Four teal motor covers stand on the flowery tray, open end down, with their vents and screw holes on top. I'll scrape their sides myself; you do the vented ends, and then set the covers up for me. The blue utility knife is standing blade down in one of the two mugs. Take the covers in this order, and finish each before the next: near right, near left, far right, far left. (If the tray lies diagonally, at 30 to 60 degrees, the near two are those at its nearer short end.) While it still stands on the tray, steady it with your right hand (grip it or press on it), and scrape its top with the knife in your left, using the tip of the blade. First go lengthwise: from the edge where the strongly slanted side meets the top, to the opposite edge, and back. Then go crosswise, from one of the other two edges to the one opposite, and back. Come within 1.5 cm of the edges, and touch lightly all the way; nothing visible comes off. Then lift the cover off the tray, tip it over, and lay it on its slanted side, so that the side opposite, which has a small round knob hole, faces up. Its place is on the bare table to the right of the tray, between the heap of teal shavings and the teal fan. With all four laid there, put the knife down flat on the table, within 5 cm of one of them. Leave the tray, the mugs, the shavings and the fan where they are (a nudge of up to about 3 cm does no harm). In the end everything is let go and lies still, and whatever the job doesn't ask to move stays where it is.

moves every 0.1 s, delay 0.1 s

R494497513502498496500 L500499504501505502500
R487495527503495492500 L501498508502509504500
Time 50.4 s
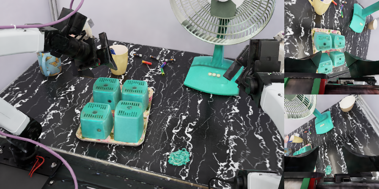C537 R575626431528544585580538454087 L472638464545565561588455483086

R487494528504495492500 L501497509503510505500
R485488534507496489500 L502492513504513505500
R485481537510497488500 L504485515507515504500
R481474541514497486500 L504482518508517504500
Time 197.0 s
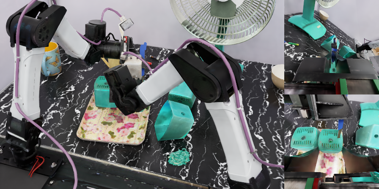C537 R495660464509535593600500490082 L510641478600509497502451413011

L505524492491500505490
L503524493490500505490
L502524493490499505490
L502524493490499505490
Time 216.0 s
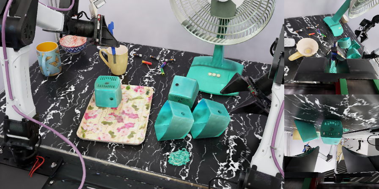C537 R567650436432573495513505401086 L482633502592528527538449423011

R504497501
R505497502
R505497502
R504498503
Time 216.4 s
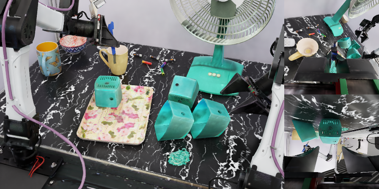C537 R568650436432573494513505401086 L482633502592528527538449423011

R503499502
hold
hold
hold
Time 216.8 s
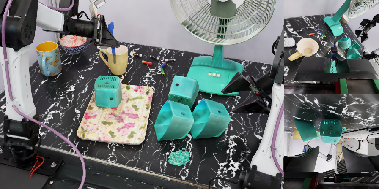C537 R568649437433574495513505401086 L482633502592528527538449423011

hold
R488493506504499498500
R476485511508498497500
R477485511508498497500
R468484514511496495500
R464487516512495495500
R467492516511495496500
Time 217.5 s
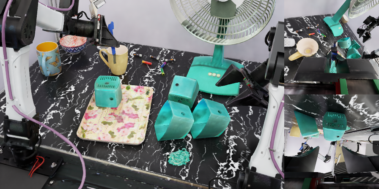C537 R560642439438578500520516403086 L482633502592528527538449423011

R463494516513492494500
R462496515515491493500
R461499516517488491500
R461501515518487489500
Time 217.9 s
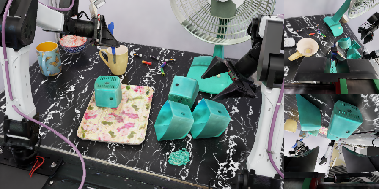C537 R550639442442581504530526408086 L482633502592528527538449423011

R464505515518486488500
R468508517518487487500
R470510518519487487500
R470510519520487487500
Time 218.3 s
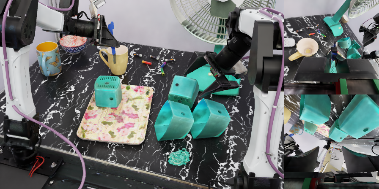C537 R537638444451587509550536421086 L482633502592528527538449423011

R471509521521486486500
R471508521522486486500
R471508522522486486500
R471506524524486486500
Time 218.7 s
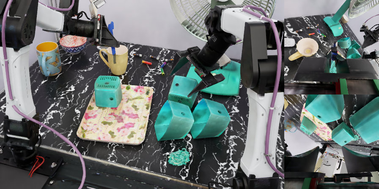C537 R529639446459590515563540433086 L482633502592528527538449423011

R470504526525486486500
R469503528526486487500
R469502529527486487500
R468500531528487487500
